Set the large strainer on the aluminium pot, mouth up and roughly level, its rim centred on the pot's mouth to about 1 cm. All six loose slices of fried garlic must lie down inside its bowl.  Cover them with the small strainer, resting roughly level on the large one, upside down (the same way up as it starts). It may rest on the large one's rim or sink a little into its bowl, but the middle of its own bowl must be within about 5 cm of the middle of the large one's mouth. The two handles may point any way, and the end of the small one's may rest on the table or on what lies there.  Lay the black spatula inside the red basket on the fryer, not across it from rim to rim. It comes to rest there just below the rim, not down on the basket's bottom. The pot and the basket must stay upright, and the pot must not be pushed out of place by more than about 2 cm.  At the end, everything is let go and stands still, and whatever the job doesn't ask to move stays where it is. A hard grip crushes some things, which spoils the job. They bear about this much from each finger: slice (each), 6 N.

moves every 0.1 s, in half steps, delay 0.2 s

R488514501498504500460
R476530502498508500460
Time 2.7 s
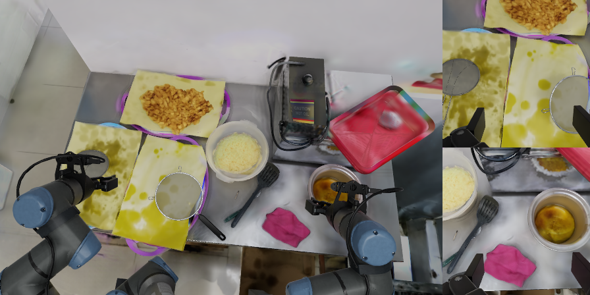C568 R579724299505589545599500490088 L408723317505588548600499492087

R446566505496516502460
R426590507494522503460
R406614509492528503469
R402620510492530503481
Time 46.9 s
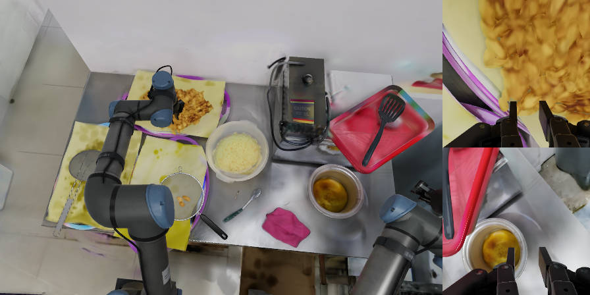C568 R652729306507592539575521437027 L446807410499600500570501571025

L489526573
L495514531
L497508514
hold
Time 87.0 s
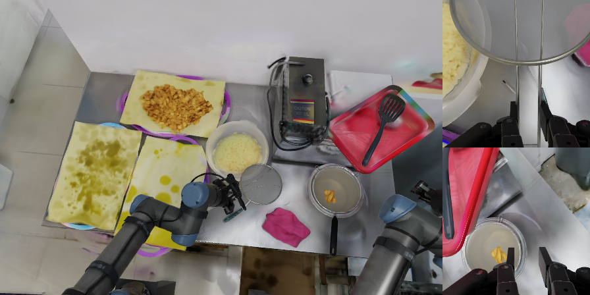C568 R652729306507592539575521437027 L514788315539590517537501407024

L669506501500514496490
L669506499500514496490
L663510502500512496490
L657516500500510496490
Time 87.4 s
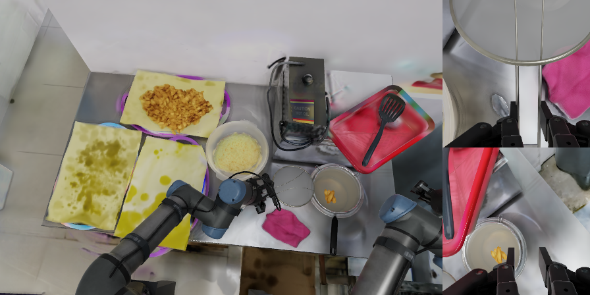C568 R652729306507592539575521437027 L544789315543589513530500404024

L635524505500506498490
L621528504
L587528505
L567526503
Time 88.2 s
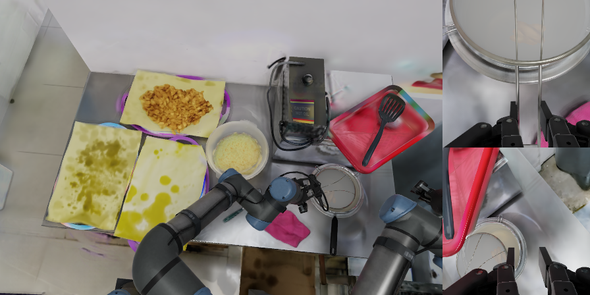C568 R652729306507592539575521437027 L582796316545589511524500403024

hold
L500510500
L500520502
L500536502
L498542502
L498540500
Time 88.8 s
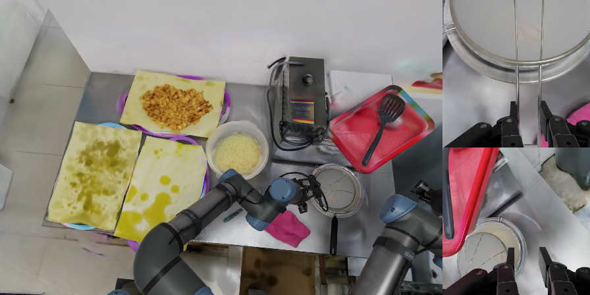C568 R652729306507592539575521437027 L582798316545588511524500403024

L498530500
L498518500
L498510500
hold
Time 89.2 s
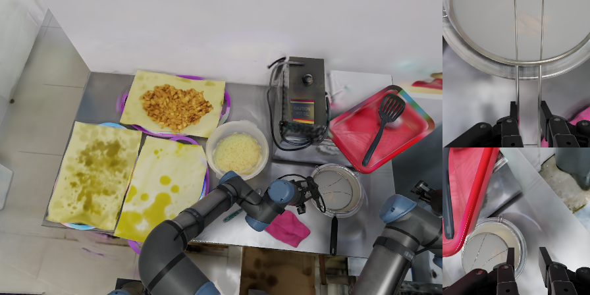C568 R652729306507592539575521437027 L582804316545589511524500403024

hold
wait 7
L500500500500502500518
L500498500500502500518
L500500498500500500518
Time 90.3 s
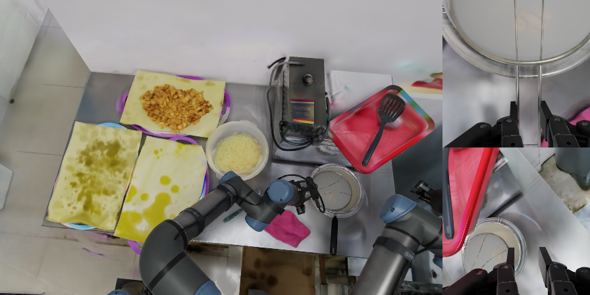C568 R652729306507592539575521437027 L582805316545589511524500403024

L502498500500500498513
L494484499
L487470495
L471442493
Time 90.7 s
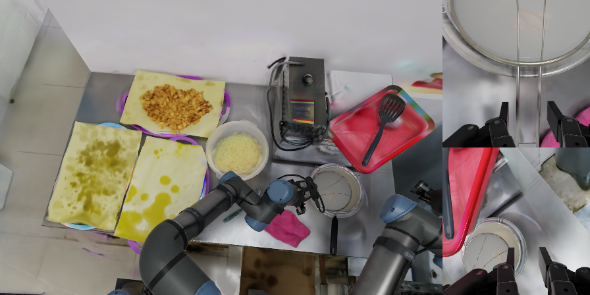C568 R652729306507592539575521437027 L582805316546588510523499403042

L465424489
L456404484
L454398482
L462414486
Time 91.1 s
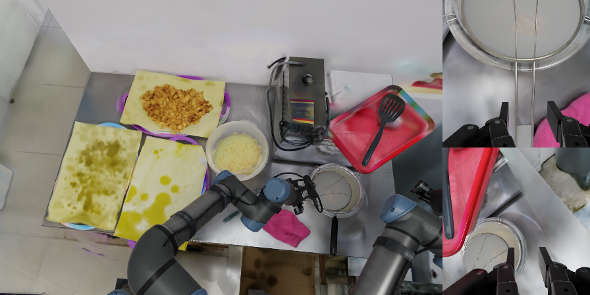C568 R652729306507592539575521437027 L576793314546588510523499403042

L473438491
L489472495
L496486498
hold
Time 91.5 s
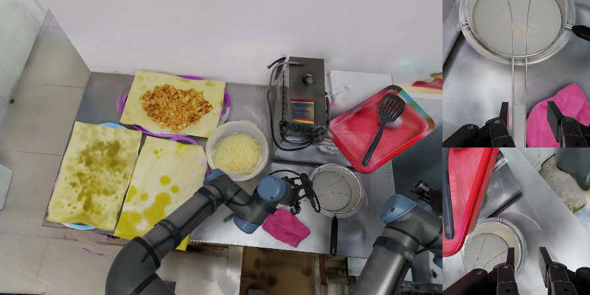C568 R652729306507592539575521437027 L571781312546588510523499403042

hold
hold
hold
hold
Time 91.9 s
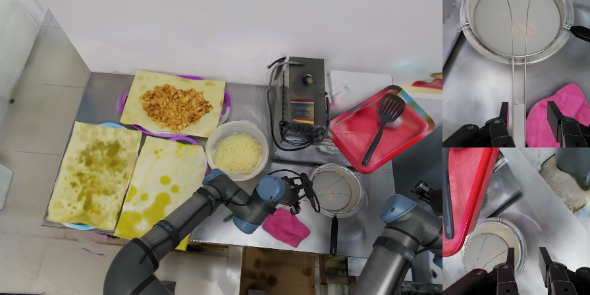C568 R652729306507592539575521437027 L571781312546588510523499403042

hold
hold
hold
hold
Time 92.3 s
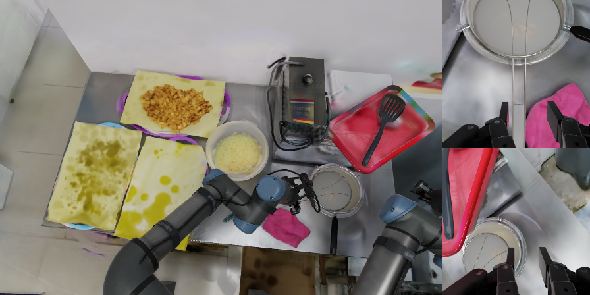C568 R652729306507592539575521437027 L571780312546588510523499403042

hold
hold
hold
hold
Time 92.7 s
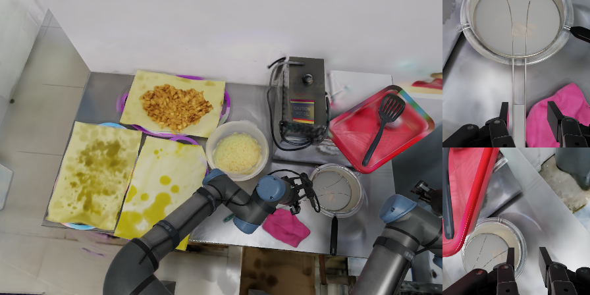C568 R652729306507592539575521437027 L571780312546588510523499403042

done
